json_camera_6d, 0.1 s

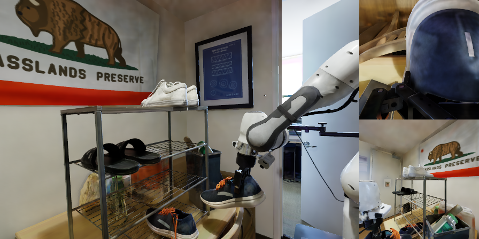R 266 308 767, -12 98 15, -62 5 -79, 84. Camera 608, -3 -100 -5
{"arm": {"position": [0.266, 0.308, 0.767], "rotation": [0.780, 0.184, -0.598, -0.615, 0.047, -0.787], "gripper": 0.084}}

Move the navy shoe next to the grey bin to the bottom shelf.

{"arm": {"position": [0.233, 0.332, 0.791], "rotation": [0.777, 0.175, -0.605, -0.620, 0.048, -0.783], "gripper": 0.044}}
